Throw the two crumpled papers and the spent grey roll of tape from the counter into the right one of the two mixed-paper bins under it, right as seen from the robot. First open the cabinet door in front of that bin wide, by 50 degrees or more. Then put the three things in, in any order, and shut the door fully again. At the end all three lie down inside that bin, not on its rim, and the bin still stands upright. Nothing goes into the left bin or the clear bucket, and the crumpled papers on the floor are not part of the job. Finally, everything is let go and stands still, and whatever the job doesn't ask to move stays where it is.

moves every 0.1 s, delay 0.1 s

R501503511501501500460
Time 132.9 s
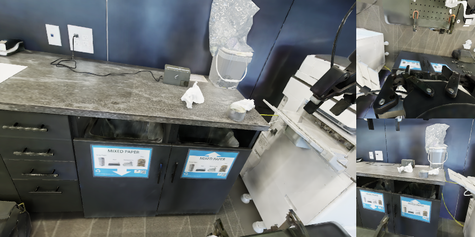C532 R585541340492599514404496472088e595462210

R502505522503502499460
R503509535505503499460
R504512543505505498460
R505515548505505498460
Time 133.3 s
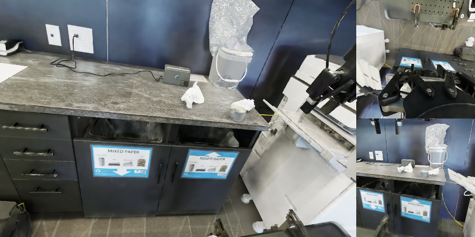C532 R586541345492598519404497472062e595460213

R506516550504506498460
R507516552504506497460
R507516553504506497462
R506517554505505497472
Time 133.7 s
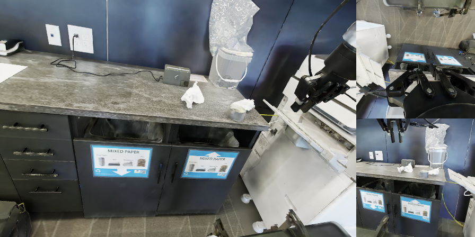C532 R586546358494596525403500477024e593452225

R505518553505505497481
R505520552505504497490
R504522552505504497500
R503523552506504497500
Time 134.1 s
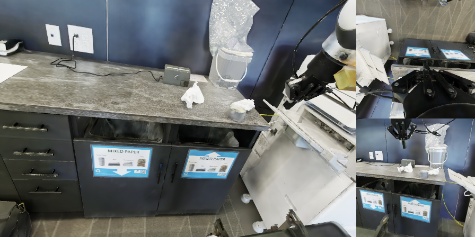C532 R588551371496595532402502481001e592447241

R502525552506504497500
R501527550506504498500
R501529549506504498500
R501531548506503498500
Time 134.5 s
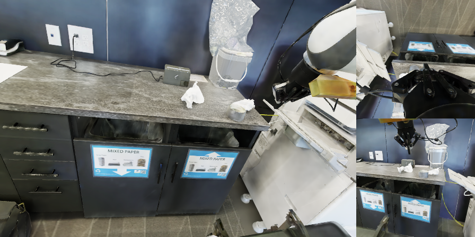C532 R588558383499592538401505484001e590444257

R500533547507503498500
R499535545507502499500
R498537543507502499500
R498539541507502500500
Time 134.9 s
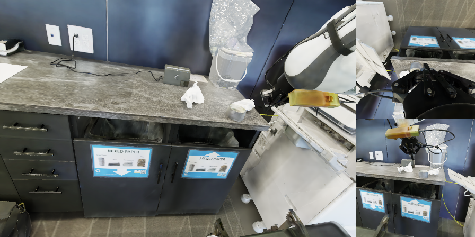C532 R588568394500590545401507487001e587445275

R496541539507502500500
R495543536508501501500
R495544534508501501500
R494546530508501502500
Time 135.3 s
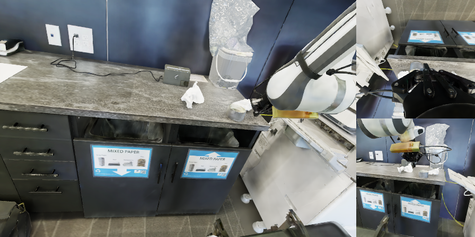C532 R586579403501586551401508488001e585450292

R494547528508501503500
R493548524508501503500
R493548521508501504500
R492549517509500504500
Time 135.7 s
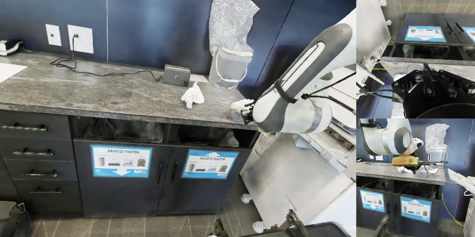C532 R584593408499582557401507489001e584459308

R492549515509500505500
R493549513509500505500
R493549512509500505500
R495549516509500505500
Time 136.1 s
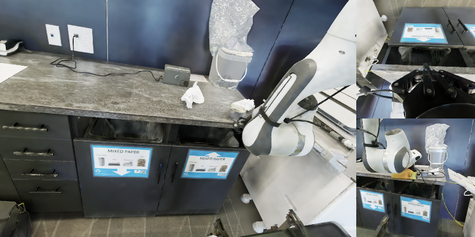C532 R581607409497578563401505489001e583472322

R497548520510499505500
R500546528510499505500
R503544533510499505500
R505541539509500504500
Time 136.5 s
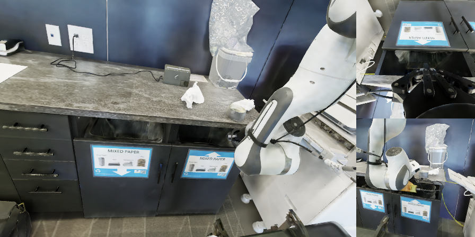C532 R581620412494573568401503488001e584488333

R505537541509500504500
R502525534508500503500
R500521532507499503500
R499518529506499503500
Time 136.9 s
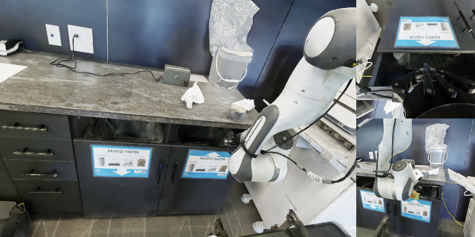C532 R582631420493569572401502489001e586502339

R499515528505499503500
R500513525504500502500
R500512522503500502500
R500511519e511519503
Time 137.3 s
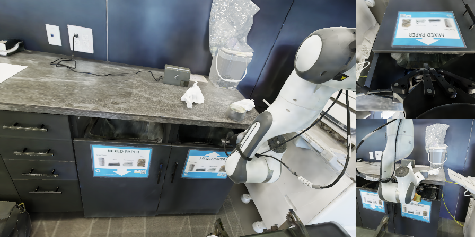C532 R582635426492566575401501489001e587509341

R500510517e511516502
R501509515
R502509514
R501508514
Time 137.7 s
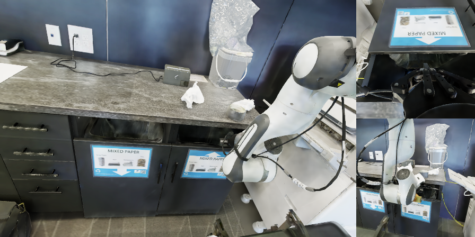C532 R582638429492565575401499490001e588513342

R501508512
R501506510
R501504508
R501503506
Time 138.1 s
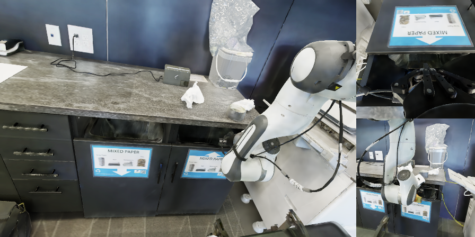C532 R582639431492565576401499490001e588515342

R501503505
R501502504
R501501503
hold
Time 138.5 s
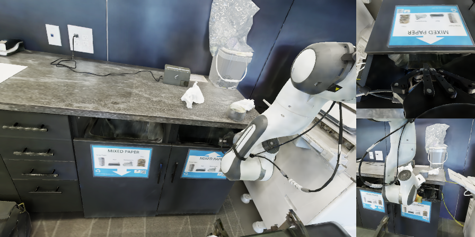C532 R582640432492565576401500489001e589516342

hold
hold
hold
hold
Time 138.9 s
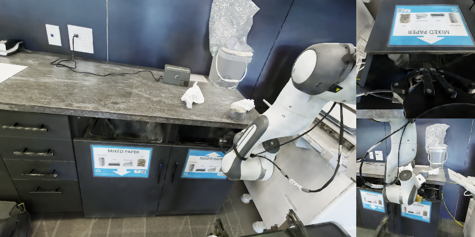C532 R582640433491565576401500489001e590516342

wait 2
R499508506
R499515513
R498522520501499500500
R497527525
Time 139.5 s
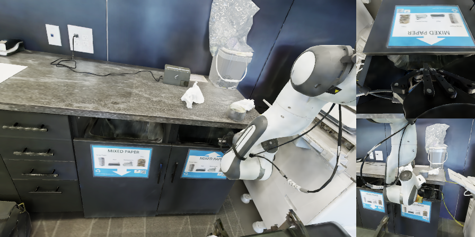C532 R582642434491566575401500488001e590518342

R497529527
R497530528
R497527523
R498523517501500501500
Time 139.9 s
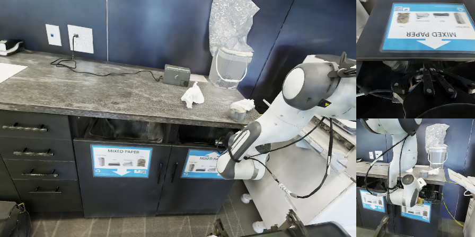C532 R581650440491566575401500487001e590527343

R500516506499499501500
R501510497498499500500
R503508487495499500500
R503507479493499500500
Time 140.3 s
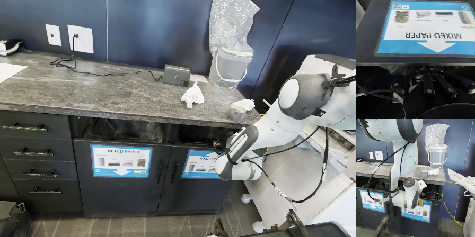C532 R581654443490566575401501486001e590532342

R506508467488498499500
R509508455484497498500
R514509445480496498500
R519510437478496497500
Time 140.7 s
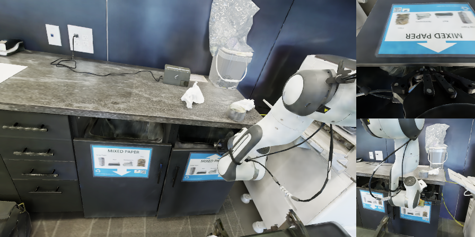C532 R581654439488570571402501482001e592528342

R526511433477497496500
R531511431476498496500
R535510431476498495500
R536508435477498495500
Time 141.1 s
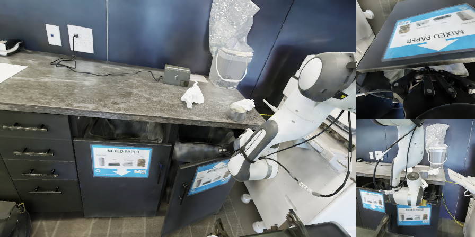C532 R585656427487581557403501476001e597519342

R529505447482499496500
R527502455485499497500
R522499462487499497500
R518496469489498498500
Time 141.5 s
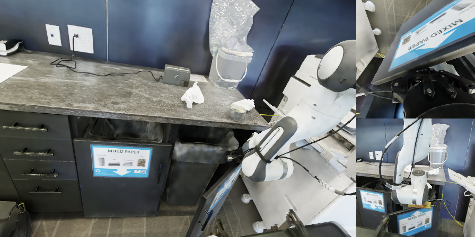C532 R594660414489590542404501474001e603512340

R514494474490499498500
R511494478492499499500
R508493482493499499500
R506493484494499499500
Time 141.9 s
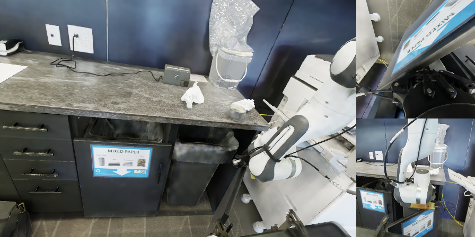C532 R599661409490593534404501472001e608509338

R505492485495499499500
R505492486495500499500
R505492486495500499500
R504492487496500500500
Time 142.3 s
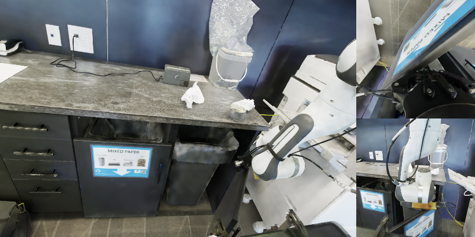C532 R602661406491595530404501471001e610507337

R502492489
R501492491
R500493491
R500493491
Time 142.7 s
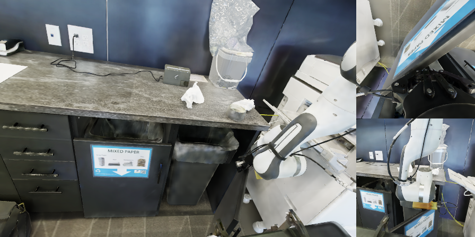C532 R602660405491595529405500470001e611506336

R500494493
R500495495
R501497497
hold
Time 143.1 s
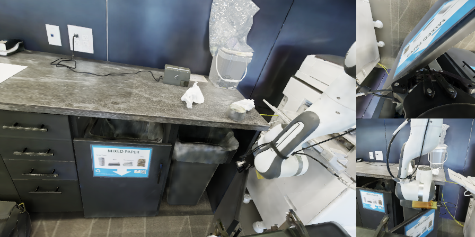C532 R602659404491596527405500470001e611504336

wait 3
R500501502
R499501502
R499501502
R499501502
R499501502
R499501502
R498490503
R498479504
R497460508501502499500
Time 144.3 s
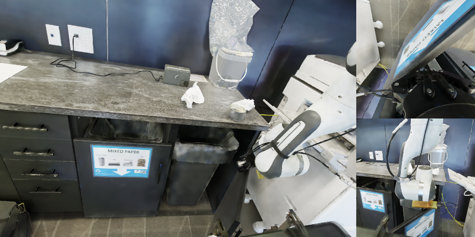C532 R602658404491596528405500470001e611503335

R497444509501503498500
R496432511501504497500
R494426513501506496500
R493424514500507496540
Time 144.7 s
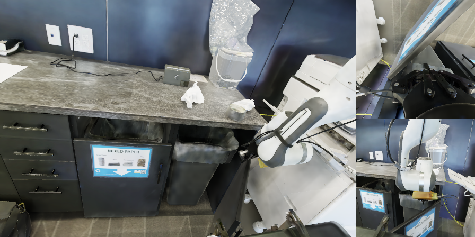C532 R602644410493595531404502472001e609493332

R492425515500508496540
R493426515501508497540
R494427515501508498539
R494429516501509499530
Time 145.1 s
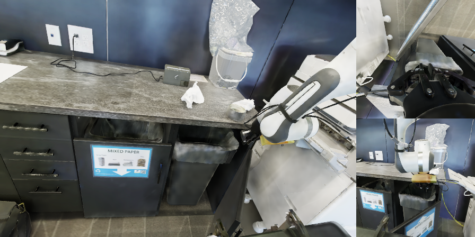C532 R600622417498594533403506478026e603478325

R495430517502509499521
R495433521502509501512
R495435525502509502500
R494439533502509504500
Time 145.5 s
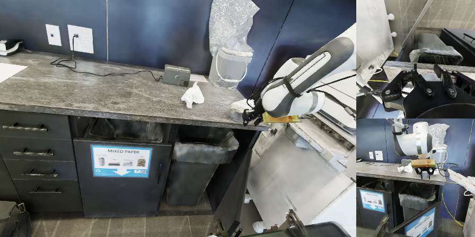C532 R599601425502593536401508486052e600468317

R494443541503509505500
R495454542503508506500
R495464540502507506500
R496480528501504505500
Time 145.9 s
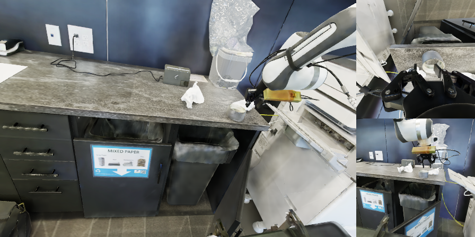C532 R598583435503592538400506494052e599464313

R496492518500503504500
R496501510500501503500
R496505507500501503500
R496505507500501503500
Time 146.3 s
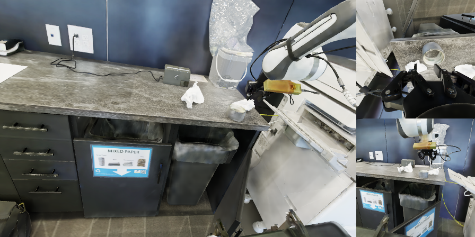C532 R598579439502592539400504496052e599464313

R496504507500501503500
R496503506
R498502505
R499501503
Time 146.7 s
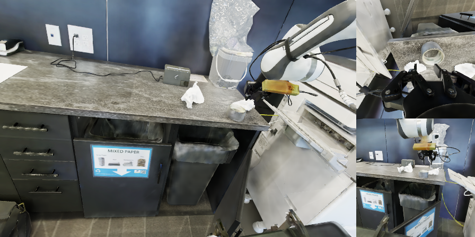C532 R597580441501592539400502498052e599465314

hold
hold
hold
hold
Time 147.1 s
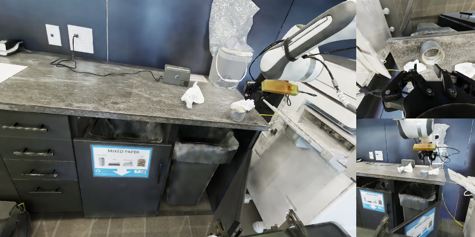C532 R597580442500592539400501497052e599466315

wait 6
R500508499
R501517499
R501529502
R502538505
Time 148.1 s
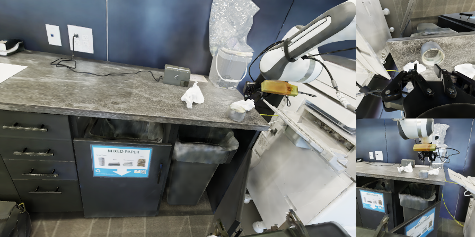C532 R597582441500593538400501497052e599466316

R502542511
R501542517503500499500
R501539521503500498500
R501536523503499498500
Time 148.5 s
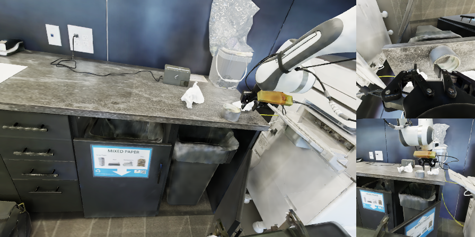C532 R597593441499593536400500497052e600471320

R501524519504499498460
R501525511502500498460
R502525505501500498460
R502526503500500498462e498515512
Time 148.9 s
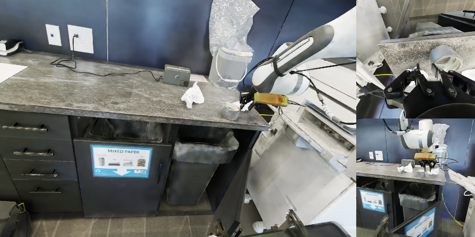C532 R597594446499592539400500497034e600475323

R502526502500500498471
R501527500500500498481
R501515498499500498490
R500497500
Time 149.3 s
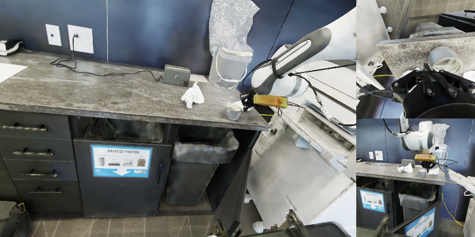C532 R597598445499592538400500497001e600476324

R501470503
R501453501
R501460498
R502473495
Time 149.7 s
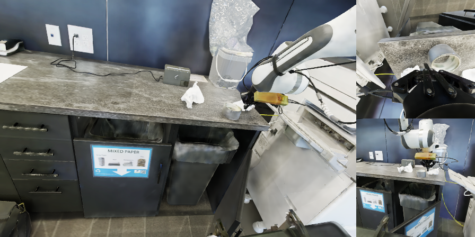C532 R597592447499592539400501497001e600474323

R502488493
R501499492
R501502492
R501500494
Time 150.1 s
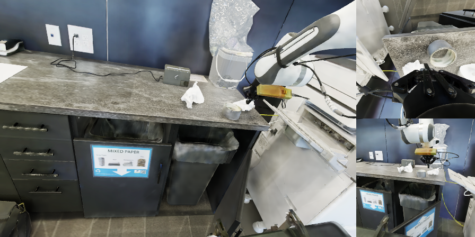C532 R598587447500592539400501497001e599472321

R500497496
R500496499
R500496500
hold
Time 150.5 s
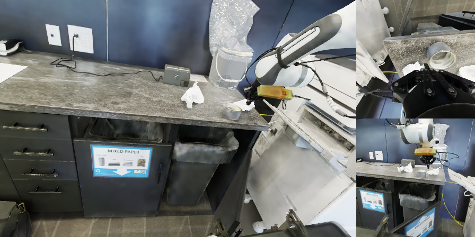C532 R598587445500593538400502497001e599471320

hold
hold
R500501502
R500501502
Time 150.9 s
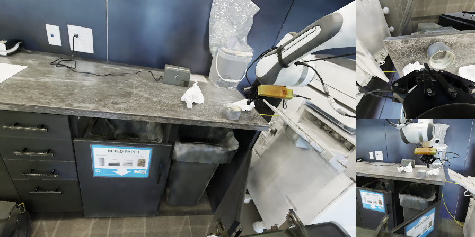C532 R598587445501592538400502497001e599470320

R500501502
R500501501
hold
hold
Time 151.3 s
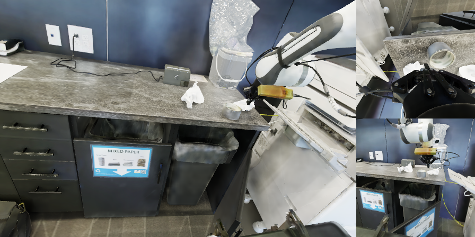C532 R598587445501592539400502497001e599470320

hold
R498499499500500500540
R497497497500500500540
R495494495500500500540
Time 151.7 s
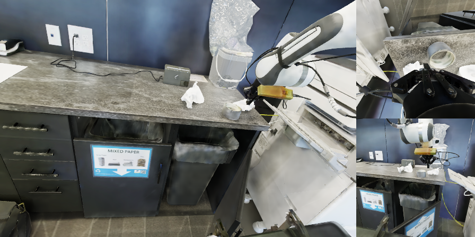C532 R598587445501592539400502497008e599470320

R494492493500499500539
R493490491500499500530
R493489489500500500521
R491491487500500500512
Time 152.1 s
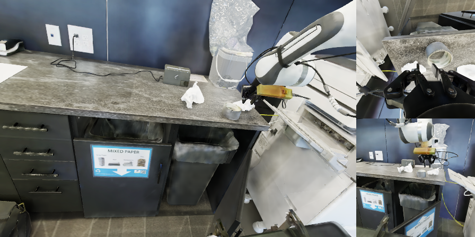C532 R596586444500592539400501497044e599469319

R488493485
R489507493
R492521501
R496532510
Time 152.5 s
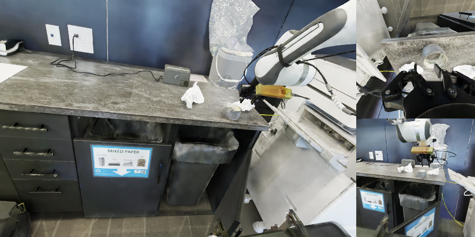C532 R593585442500592539400501497052e598468318

R499540517
R500541522
R500540525
R500528523501500499460
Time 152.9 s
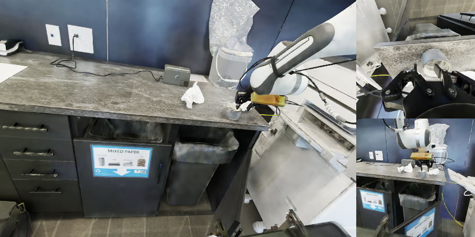C532 R592595443499592538400500497052e598473322

R500516519501500499460
R501507515501500499460
R502502512501500499462
R501501510501500498471
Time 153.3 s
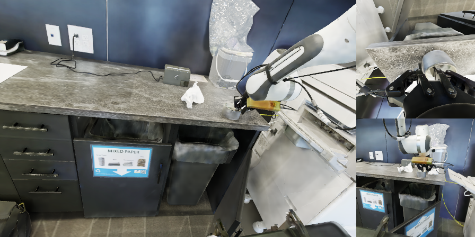C532 R592601446499592539400500497025e598478326

R501502509500500498481
R501492506500500499490
R500481503500500499490
R502465495499500500490
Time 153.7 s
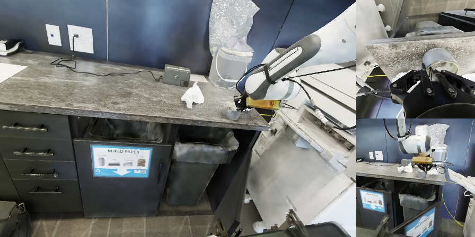C532 R592600448500592540400501496010e597478327

R502451486
R502457483
R501470481
R500486480497500501490
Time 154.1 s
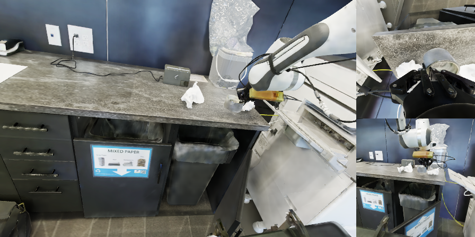C532 R593589450501591542400502497010e597474324

R499496482496500501490
R498499483497500501491
R499497485497500501490
R499495488
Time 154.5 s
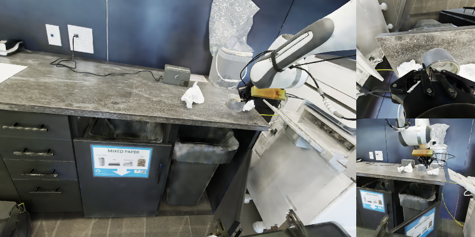C532 R593588447501591541400502497010e597472322

R500495492
R500496495
R500498498
hold
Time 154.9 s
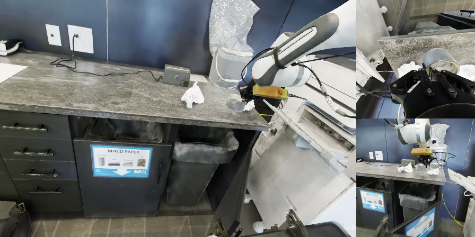C532 R593587445500592539400501497010e597470320

R500502501
R500502502
R500501502
R500501503
R500501503
R500501503
R500501503
R500501503
R500505492502500501490
R500508482504500502491
R500511468507501503490
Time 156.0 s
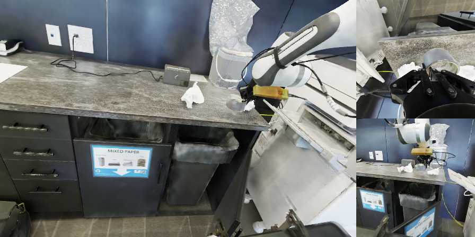C532 R593587444500592539400501497010e597470320

R501511457508501504490
R501508449509502504491
R502505445509502504491
R501505444509502504491
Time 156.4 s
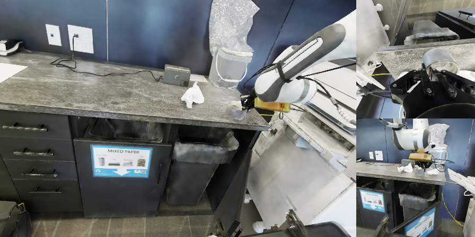C532 R593593435496589546400497497010e599468318

R500506444510502504491
R499511447510502504490
R498516451510502504491
R495523459510502504491
